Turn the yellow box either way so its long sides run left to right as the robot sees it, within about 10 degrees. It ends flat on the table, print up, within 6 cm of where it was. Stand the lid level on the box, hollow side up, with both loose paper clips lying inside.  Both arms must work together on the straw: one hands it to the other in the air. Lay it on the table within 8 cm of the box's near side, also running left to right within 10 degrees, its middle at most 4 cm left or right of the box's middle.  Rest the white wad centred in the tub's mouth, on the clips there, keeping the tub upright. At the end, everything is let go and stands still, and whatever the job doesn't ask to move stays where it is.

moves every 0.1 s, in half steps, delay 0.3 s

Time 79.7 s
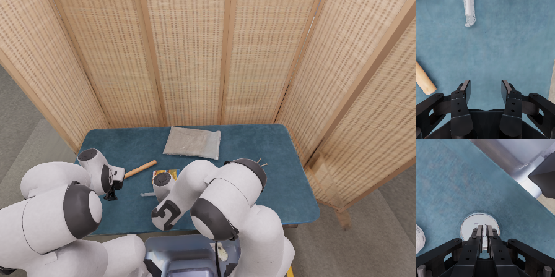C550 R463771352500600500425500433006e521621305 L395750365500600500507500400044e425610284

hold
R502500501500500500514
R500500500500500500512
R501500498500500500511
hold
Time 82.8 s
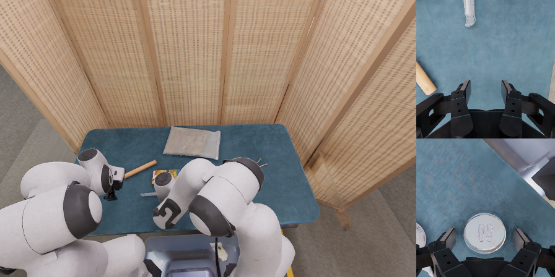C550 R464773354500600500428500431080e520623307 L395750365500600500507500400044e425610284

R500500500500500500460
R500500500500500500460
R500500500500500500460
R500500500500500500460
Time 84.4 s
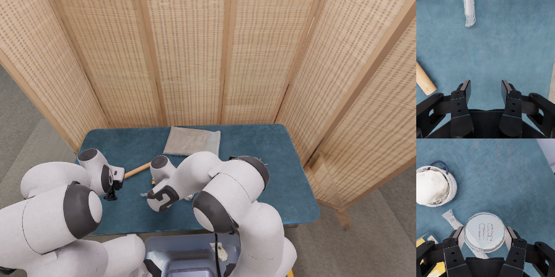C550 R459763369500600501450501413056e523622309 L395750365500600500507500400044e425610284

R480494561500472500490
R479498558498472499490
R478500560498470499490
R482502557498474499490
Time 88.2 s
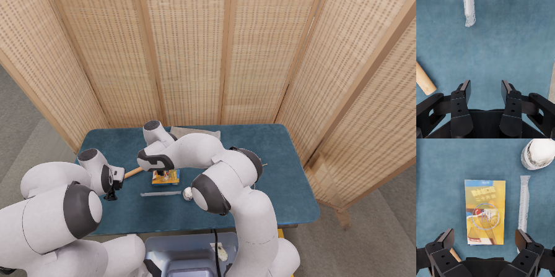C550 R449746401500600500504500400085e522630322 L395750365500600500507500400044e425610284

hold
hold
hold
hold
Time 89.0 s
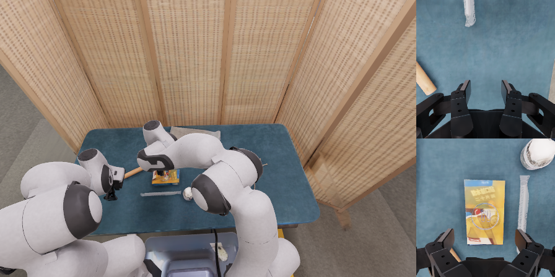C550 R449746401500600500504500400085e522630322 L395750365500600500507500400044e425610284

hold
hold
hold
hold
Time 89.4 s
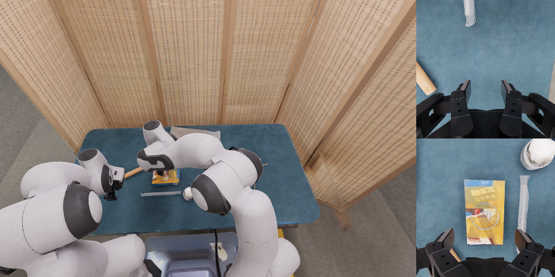C550 R449746401500600500504500400085e522630322 L395750365500600500507500400044e425610284

done
